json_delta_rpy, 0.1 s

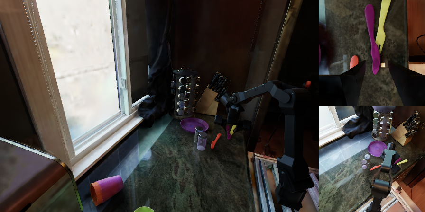R 217 -334 48, -2 -32 -95, -100 1 2, 42. Camera 271 555 546, 39 -83 -40, -90 -43 1

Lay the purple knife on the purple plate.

{"arm": {"position": {"x": -0.7, "y": 1.1, "z": -6.9}, "rotation": {"roll": 0.1, "pitch": -0.2, "yaw": -0.4}, "grip": 0.46}}
